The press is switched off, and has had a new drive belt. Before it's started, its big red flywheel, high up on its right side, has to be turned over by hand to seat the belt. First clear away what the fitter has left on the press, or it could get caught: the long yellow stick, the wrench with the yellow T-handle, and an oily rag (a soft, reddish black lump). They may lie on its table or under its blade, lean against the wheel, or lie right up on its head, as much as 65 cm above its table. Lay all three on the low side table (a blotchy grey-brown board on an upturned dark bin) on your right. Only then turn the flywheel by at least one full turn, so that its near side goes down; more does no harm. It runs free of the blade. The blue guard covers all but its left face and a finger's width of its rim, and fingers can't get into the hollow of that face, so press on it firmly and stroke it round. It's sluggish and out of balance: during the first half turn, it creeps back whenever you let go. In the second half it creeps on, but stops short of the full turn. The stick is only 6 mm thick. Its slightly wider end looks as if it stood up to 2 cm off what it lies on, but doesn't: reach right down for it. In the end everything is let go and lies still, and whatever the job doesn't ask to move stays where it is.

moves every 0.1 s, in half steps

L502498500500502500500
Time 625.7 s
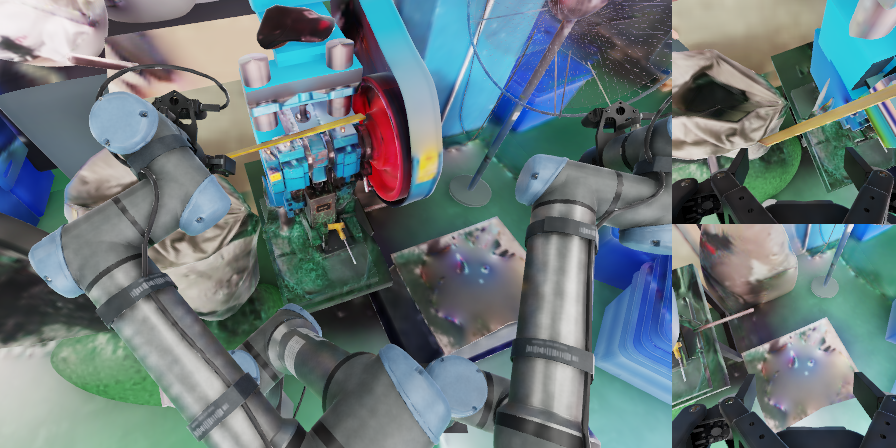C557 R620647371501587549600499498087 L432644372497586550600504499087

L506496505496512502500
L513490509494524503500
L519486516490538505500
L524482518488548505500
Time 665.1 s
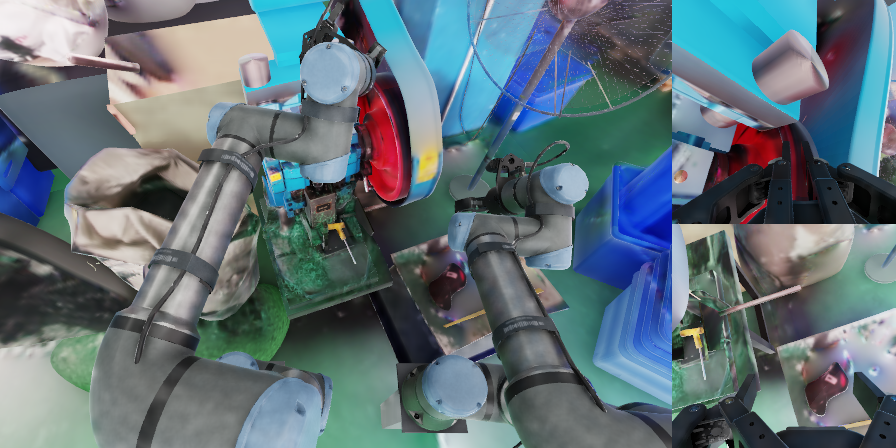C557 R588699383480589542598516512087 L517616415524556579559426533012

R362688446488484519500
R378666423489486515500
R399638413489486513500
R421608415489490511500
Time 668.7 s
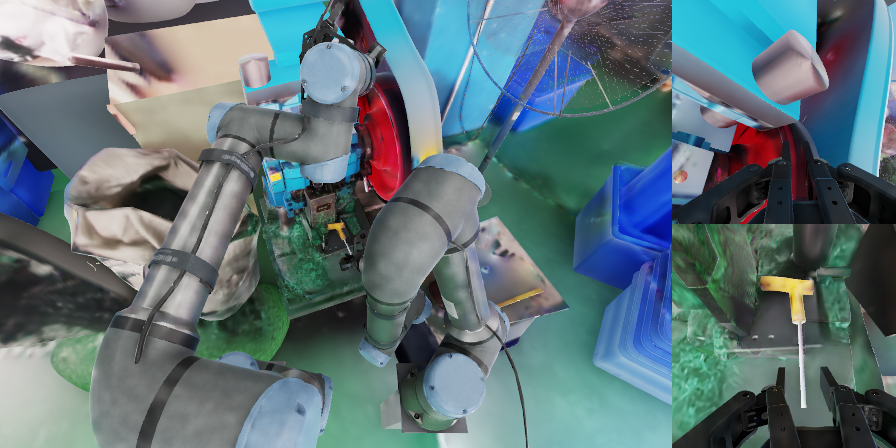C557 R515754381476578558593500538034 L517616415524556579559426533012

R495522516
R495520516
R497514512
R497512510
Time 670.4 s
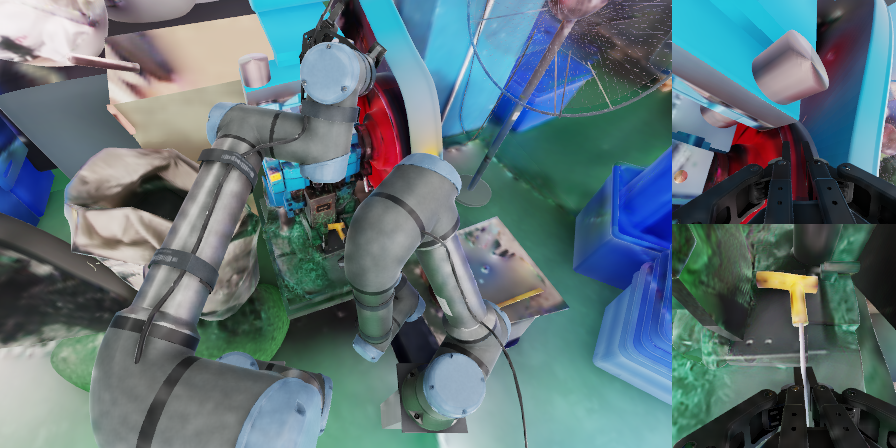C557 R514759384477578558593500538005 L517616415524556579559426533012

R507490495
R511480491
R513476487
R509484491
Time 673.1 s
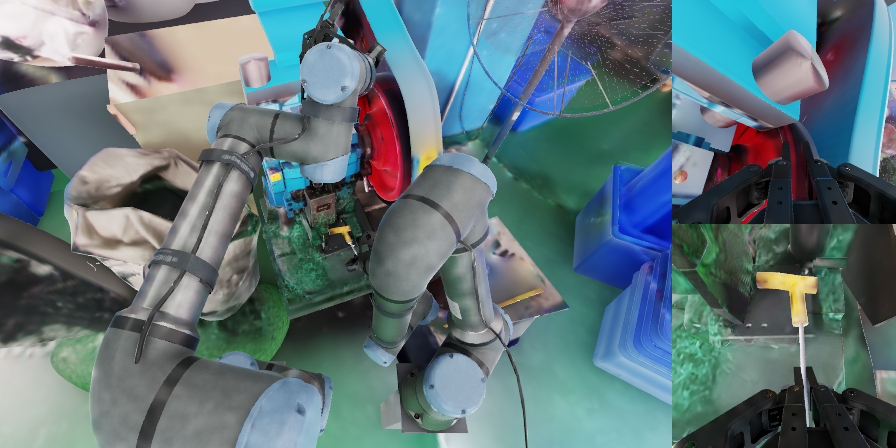C557 R520754378474580554591501542005 L517616415524556579559426533012

R539484471482474498495
R544472462480468502495
R544462452481466508495
R545448444485464515495
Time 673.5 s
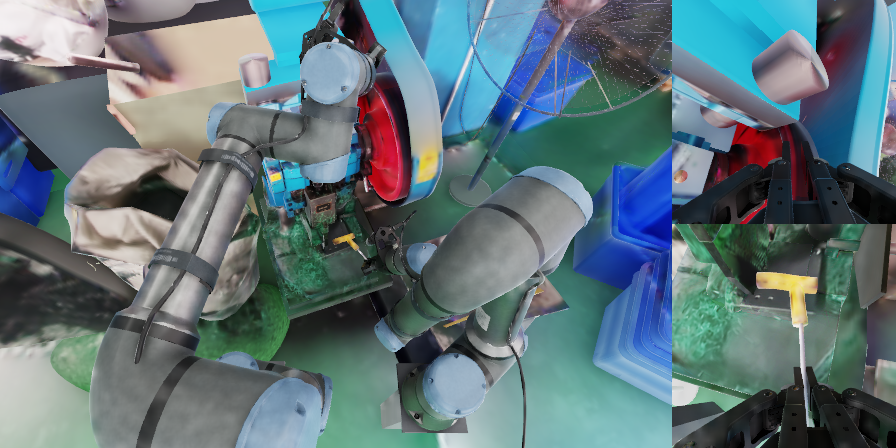C557 R528749370463585537580509559005 L517616415524556579559426533012

R542438437488464519495
R538426435494466524495
R534420437500468528495
R527418440506472529495
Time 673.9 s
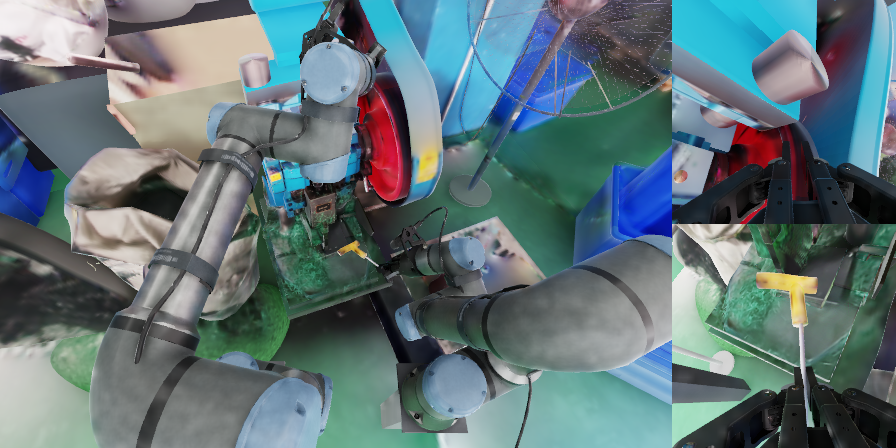C557 R534735359444579524563522574005 L517616415524556579559426533012

R521420446510476527495
R514428453510482523495
R511444465508488519495
R508464479505492512495
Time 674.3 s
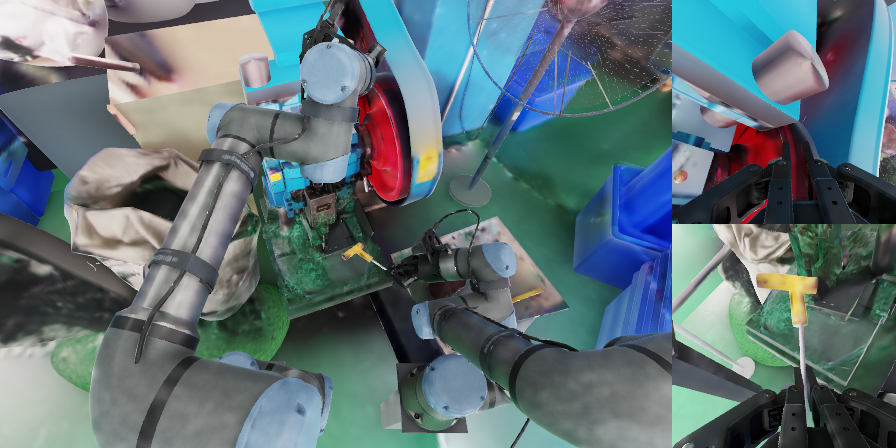C557 R537723351431569522552526582005 L517616415524556579559426533012

R503484490503496506495
R500496498
hold
hold
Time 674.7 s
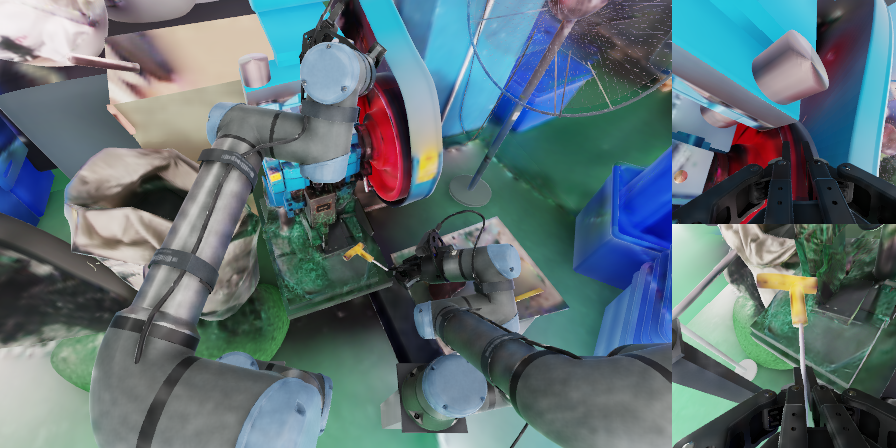C557 R537722350429567522550526583005 L517616415524556579559426533012

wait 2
R503500508500502500495
R515502529500506498495
R535506563502512496495
R558512597505520494495
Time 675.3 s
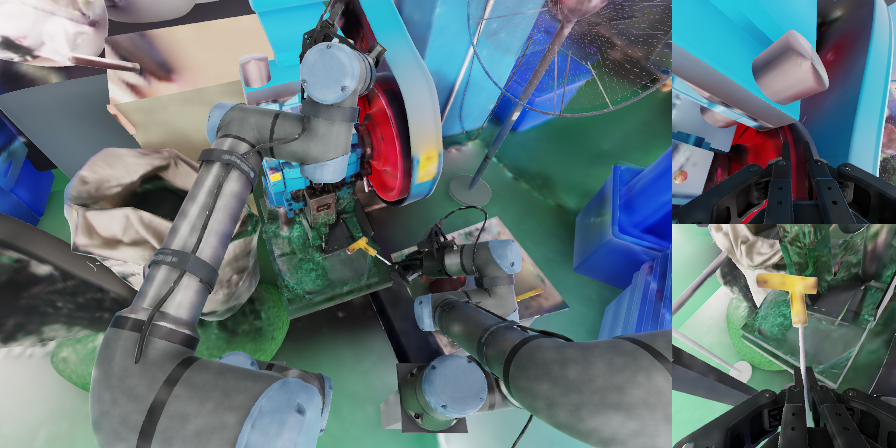C557 R541723357432568525554525580005 L517616415524556579559426533012

R581524624505526492495
R610538640505530490495
R639558651505532488495
R672580650505536486495
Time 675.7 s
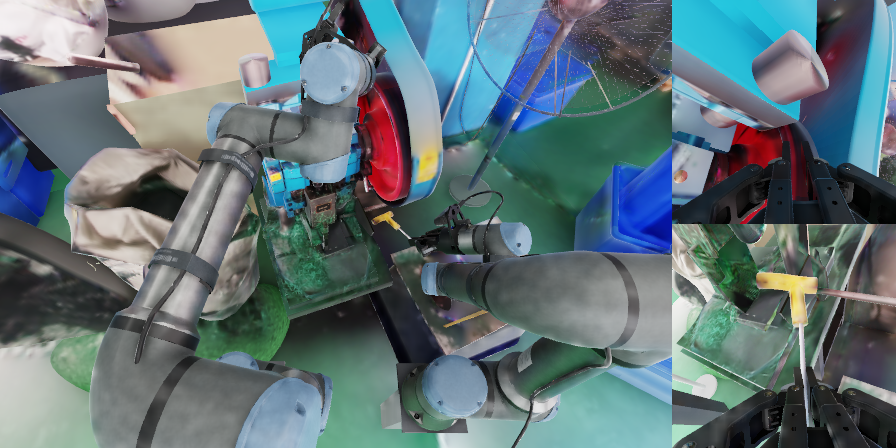C557 R562731382442571540570518569005 L517616415524556579559426533012

R698602640503538486495
R723624618503538486495
R737644591501538486495
R744660558501538484495
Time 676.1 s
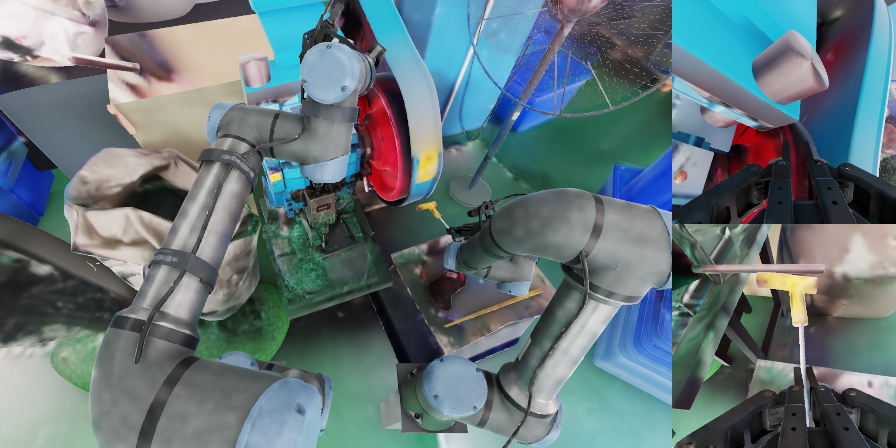C557 R596750401457574551584511553005 L517616415524556579559426533012

R739668525499538486495
R725670494499534486495
R703666470497532488495
R673650453497528490495
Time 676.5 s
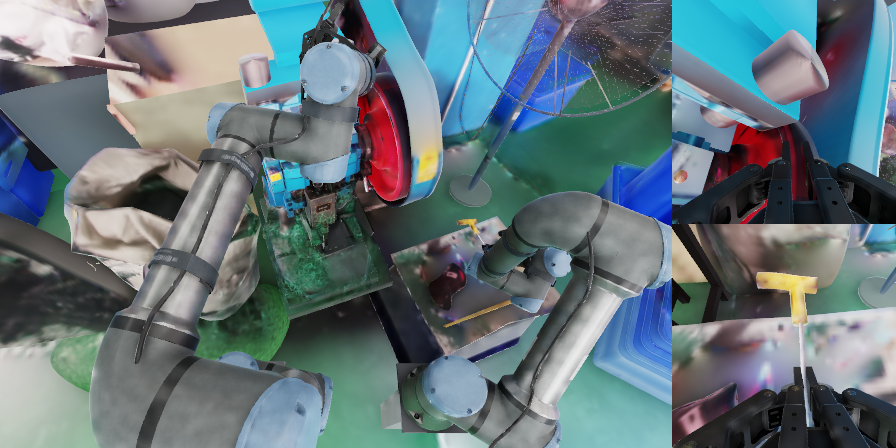C557 R641784402478578559595503531005 L517616415524556579559426533012

R637628448497524492495
R599598452499516494495
R559562469498510496495
R527526486
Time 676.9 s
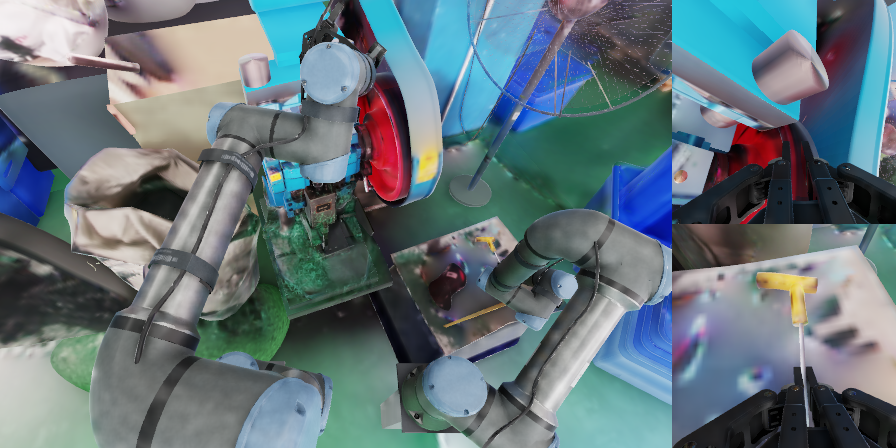C557 R658800394487579559598500521005 L517616415524556579559426533012

R508506497
hold
hold
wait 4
R500500500500500500535
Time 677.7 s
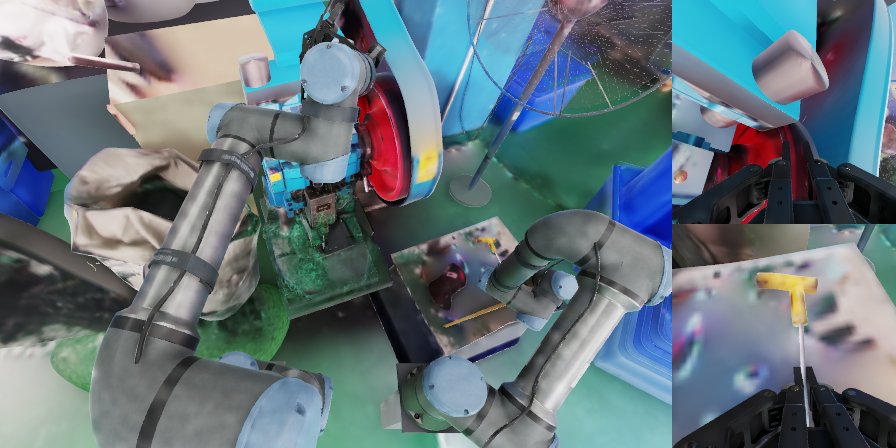C557 R658800394487579559598500521005 L517616415524556579559426533012

R500500500500500500535
R500500500500500500535
R500500500500500500521
R500500500500500500507
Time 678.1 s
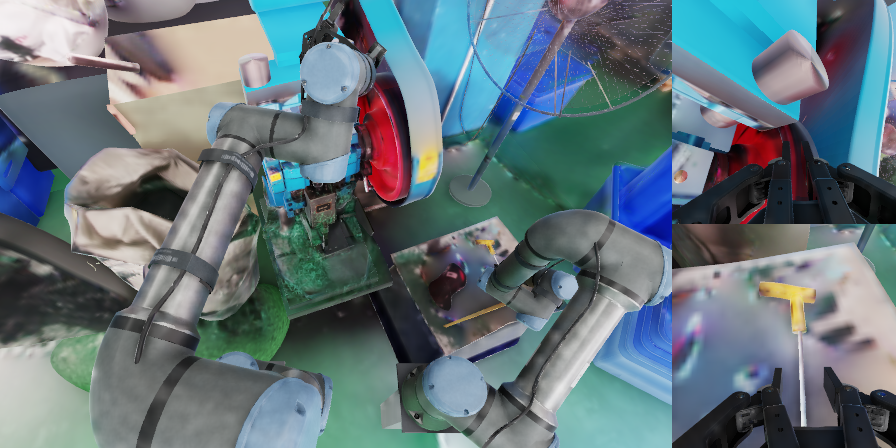C557 R658800394487579559598500521040 L517616415524556579559426533012

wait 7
R500488496
R501478494
R501466492
R503464492
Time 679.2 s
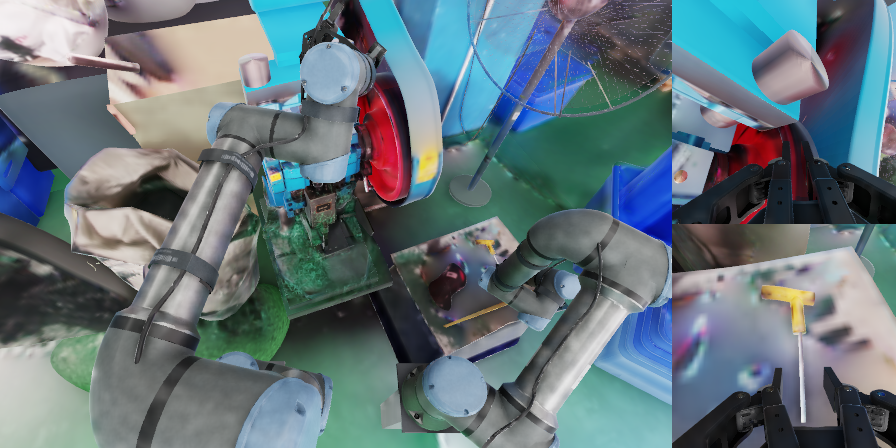C557 R658797393487580559598500521040 L517616415524556579559426533012

R503464492
R503466492
R500478496
R500490498
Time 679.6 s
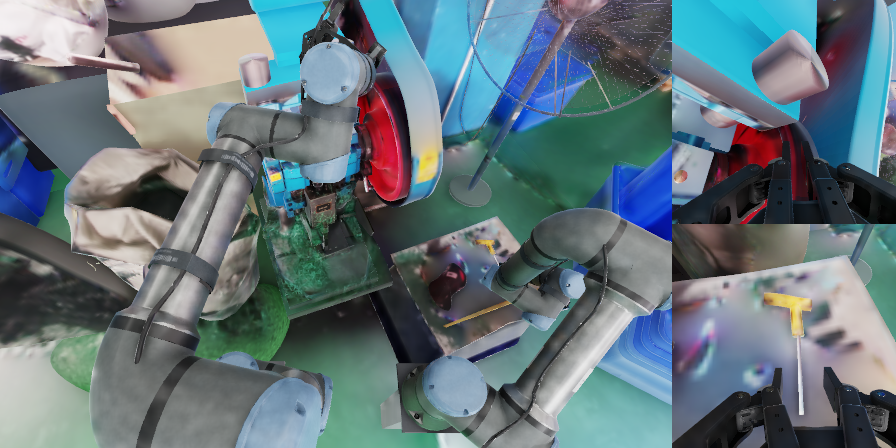C557 R659792392487580559598500521040 L517616415524556579559426533012

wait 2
R500492504
R499474516500502502500
R497444530500506502500
R494414548502512504500
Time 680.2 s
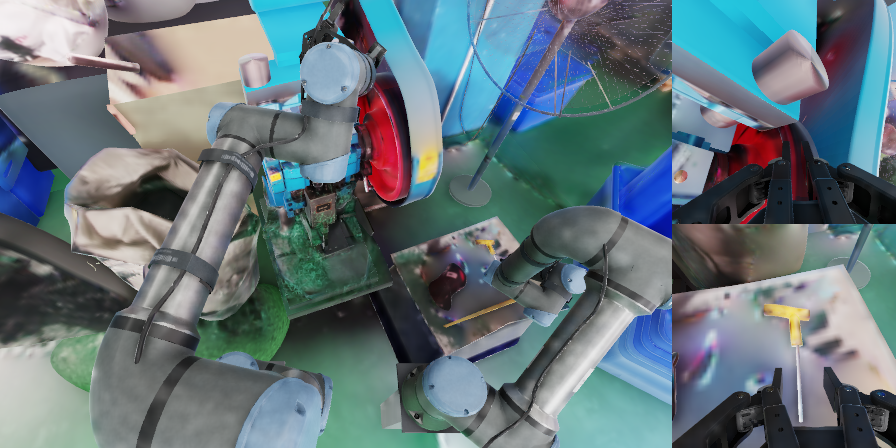C557 R659788394487580559598501519040 L517616415524556579559426533012

R489384559502516504500
R480360567503518506500
R470336570503520506500
R458316569505524510500
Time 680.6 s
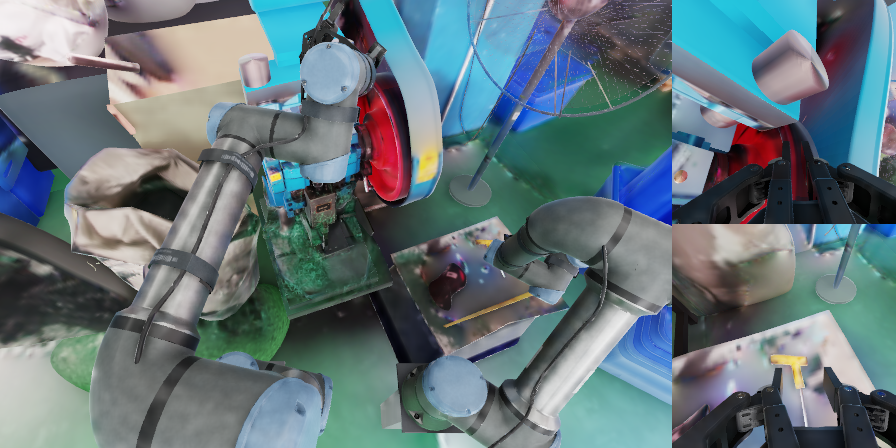C557 R655761406492578562600505507040 L517616415524556579559426533012

R444298565505526512500
R431282554509528515500
R418274541511530515500
R408270522513532517500
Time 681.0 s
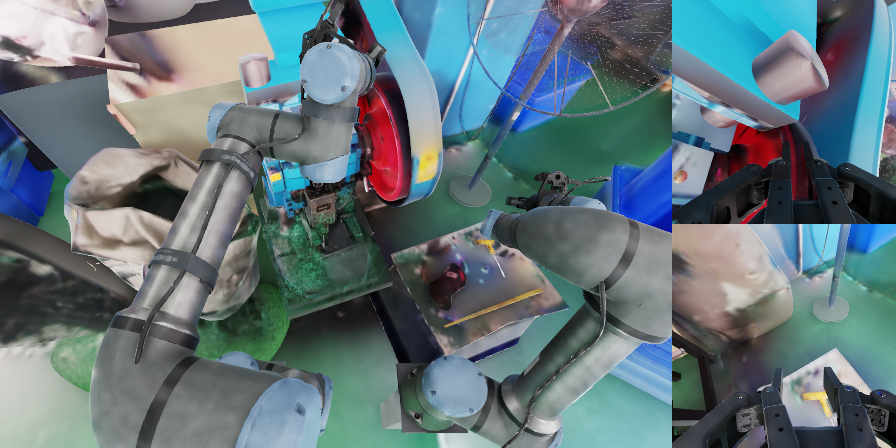C557 R642722416497574567598514489040 L517616415524556579559426533012

R399272505514532519500
R393276483516530522500
R391282464518530526500
R392294444518528528500
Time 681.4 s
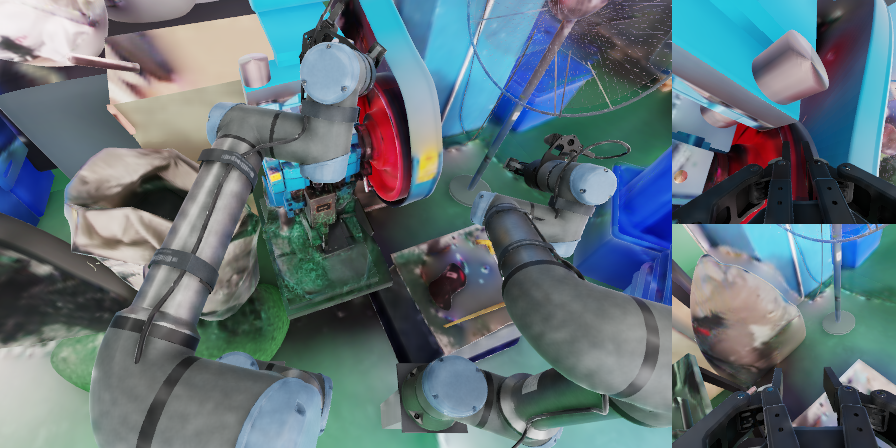C557 R623681412501567574591530472040 L517616415524556579559426533012

R398312429519528530500
R405330413519526530500
R414348404521524532500
R427368399519522532500
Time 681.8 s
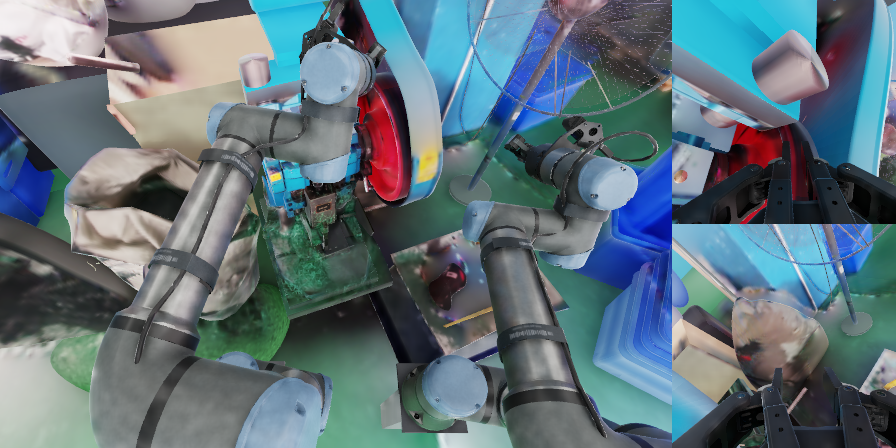C557 R607651397501557582578551464040 L517616415524556579559426533012

R437390398519520532500
R448408403515516529500
R460426410516514527500
R471442421512512523500
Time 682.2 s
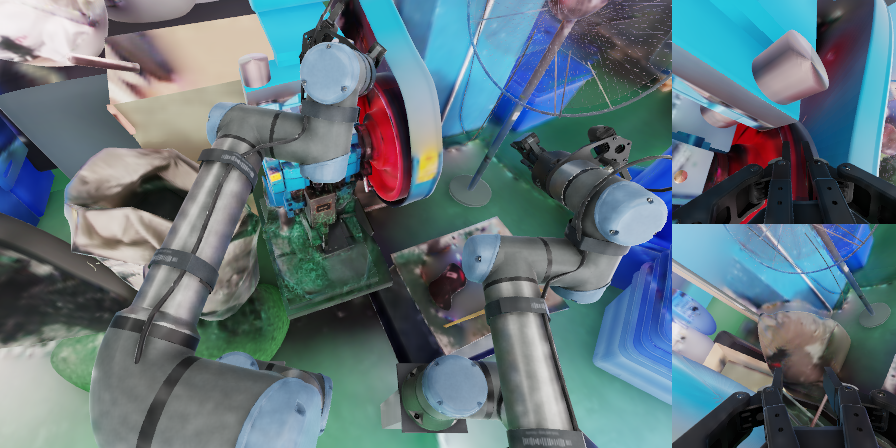C557 R598636382501549587565566462040 L517616415524556579559426533012

R478458434510510519500
R484472452507506515500
R491484471505502510500
R497494488
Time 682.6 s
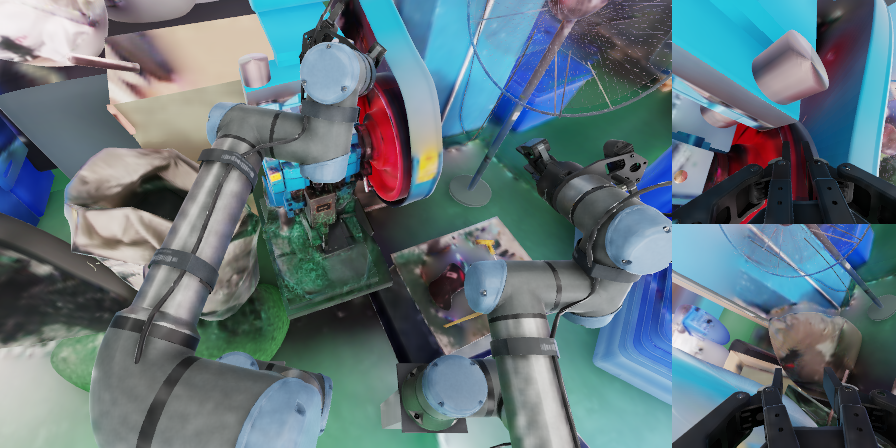C557 R595629372500545590556574463040 L517616415524556579559426533012

R498500496
hold
hold
hold
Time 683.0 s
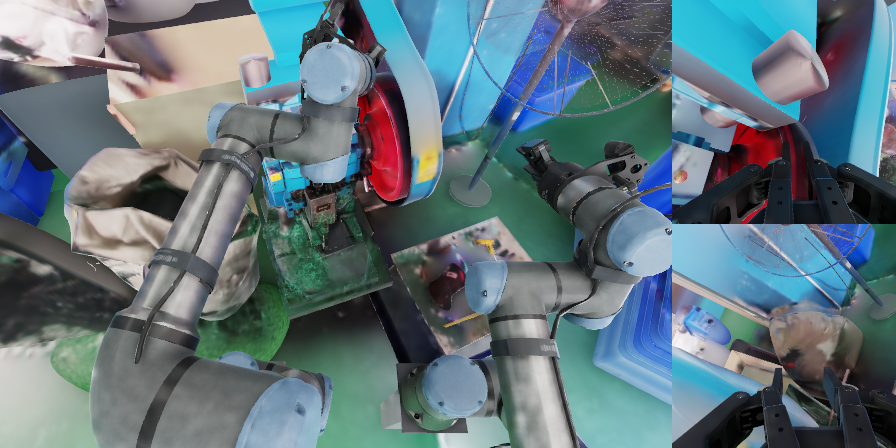C557 R595629372499544590556575463040 L517616415524556579559426533012

hold
R494498501500500502500
R479496510497502508500
R458492522495504516500
R435484532492506521500
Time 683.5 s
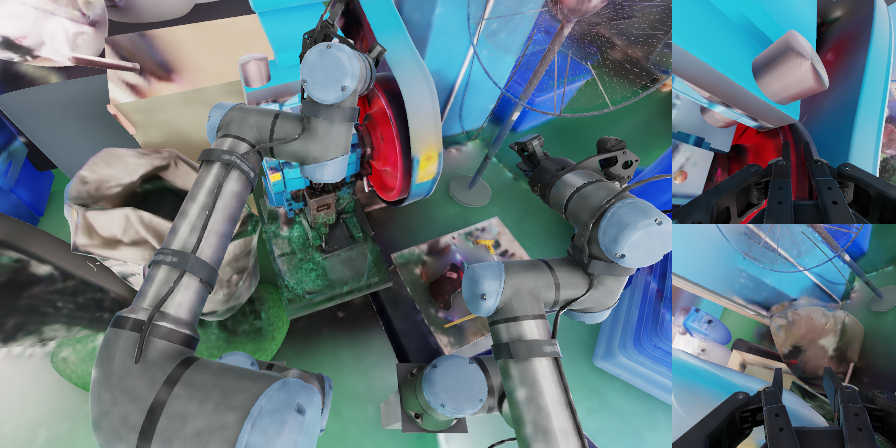C557 R590629374498546589550577461040 L517616415524556579559426533012

R417478535492506525500
R401472533491506529500
R391468531491506529500
R387464524493508530500
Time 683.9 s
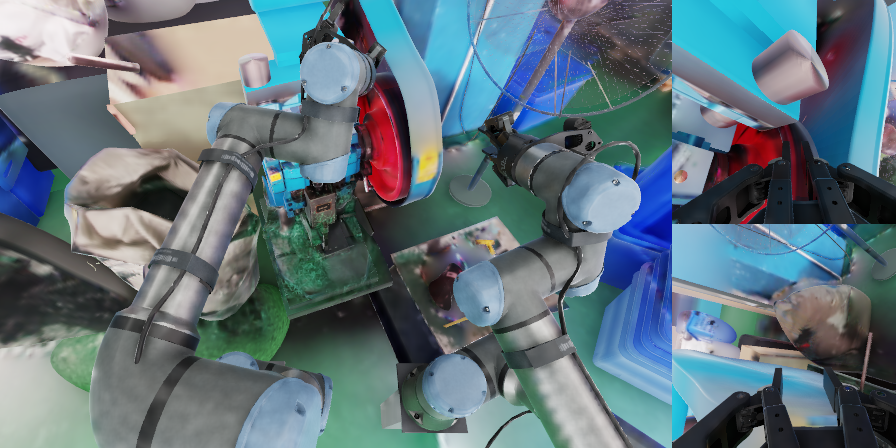C557 R575625379494550586536582455040 L517616415524556579559426533012

R390460518496508526500
R399460509500506524500
R413460502500504520500
R432468500501504516500
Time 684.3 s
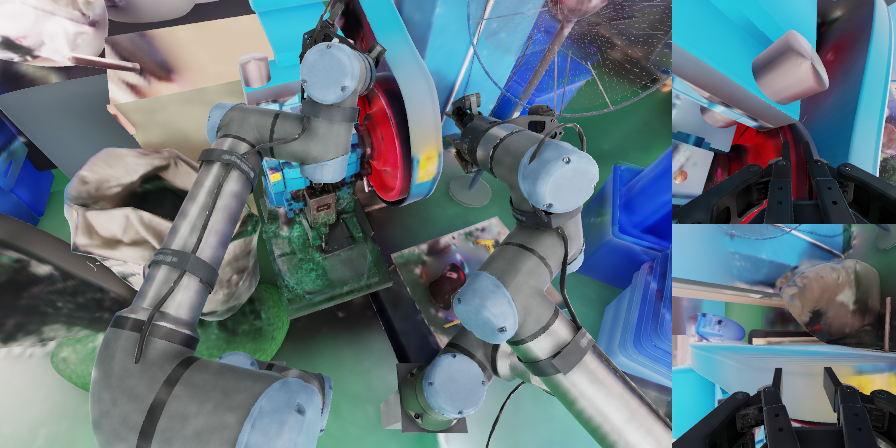C557 R556618382489550586522585453040 L517616415524556579559426533012

R458476500501502512500
R480490500
R496498500
hold
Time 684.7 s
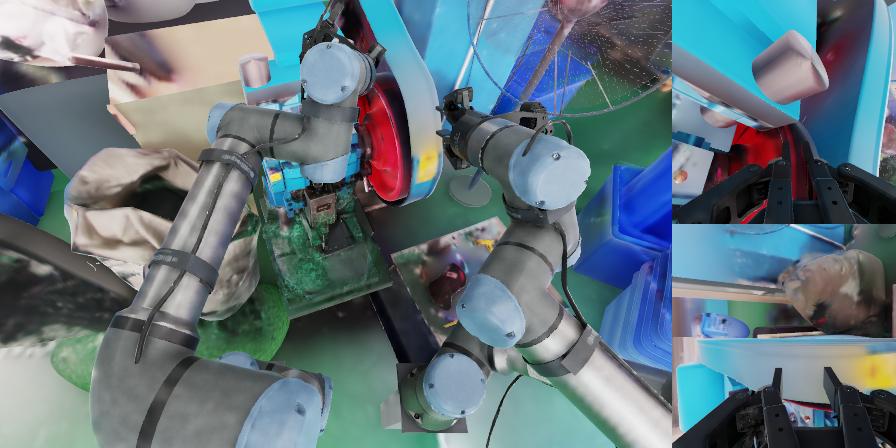C557 R551615382487549586517587453040 L517616415524556579559426533012

hold
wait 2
L503506506496500500500
L505510510492500497500
L507514513488500495500
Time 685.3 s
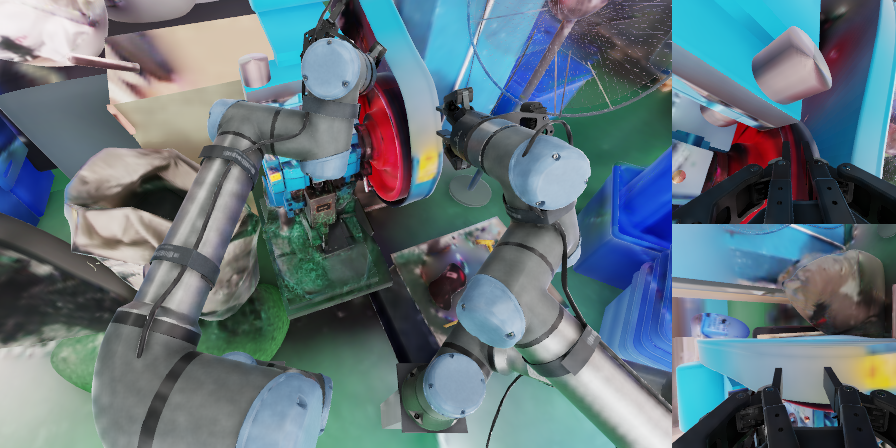C557 R551615382487549586517587453040 L518617416525558578558427536012

L505512512490500495500
L505512510492500497500
L503510510492500497500
L503508508492500497500
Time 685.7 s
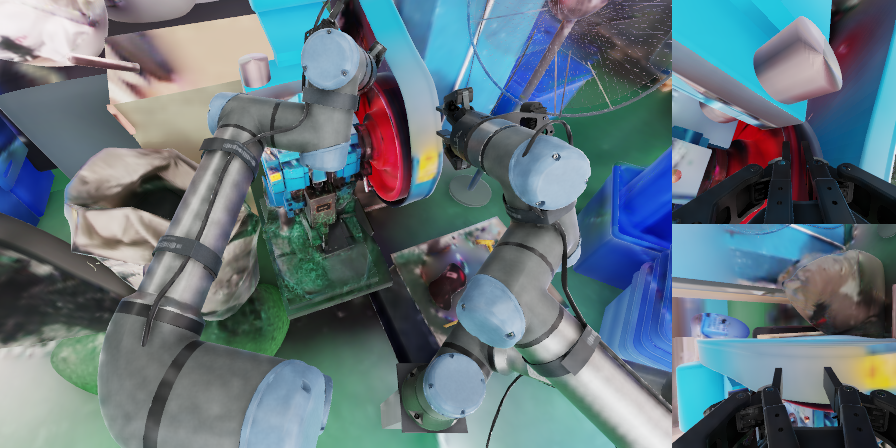C557 R551615382487549586517587453040 L519619418526561575557428540012

L503506510494502497500
L503506508496502500500
L501506506496500500500
L504506502
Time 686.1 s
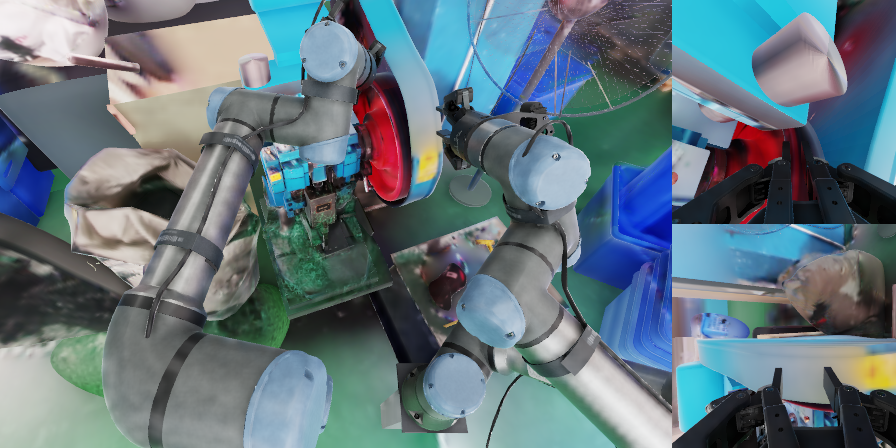C557 R551615382487549586517587453040 L519620419527563573556429541012

L504506502
L506506501
L504506500
L504506498
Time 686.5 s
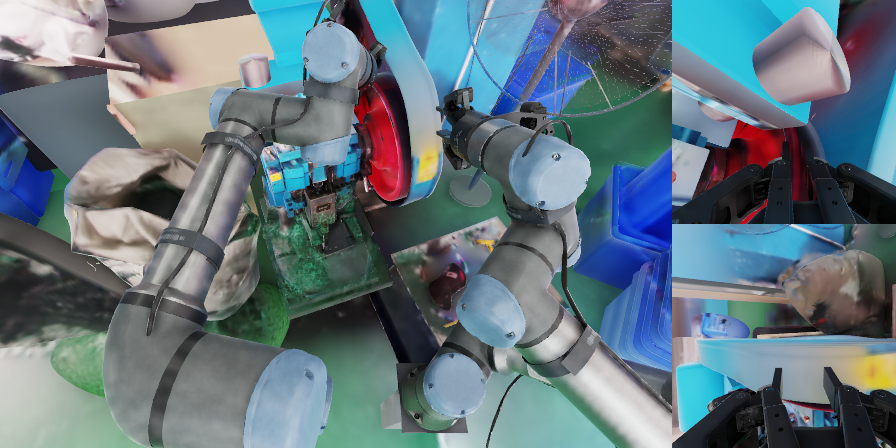C557 R551615382487549586517587453040 L519621419527563573556429542012

L504506500
L506506499
L506506497502502500500
L507506495
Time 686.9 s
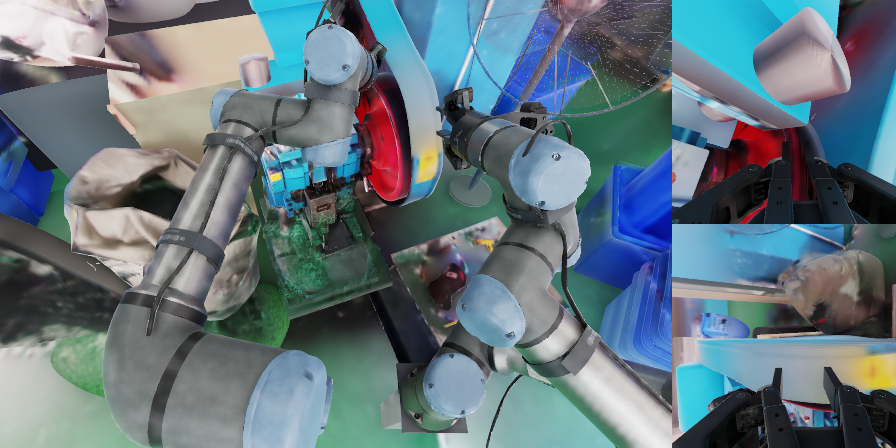C557 R551615382487549586517587453040 L519621419526563573556428541012

L509506493502502500500
L509504493502500500500
L509504493504500502500
L509504493
